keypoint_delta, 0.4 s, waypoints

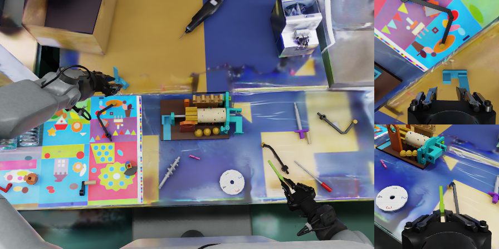R 306 1054 104, -32 70 64, 85 -9 53, 10. L -241 1039 433, 33 86 39, -76 0 64, 40. Camera 1135, 0 96 26, 100 0 0

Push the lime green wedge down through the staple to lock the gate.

R493451522503505496479499492 L500500500503500497496500503
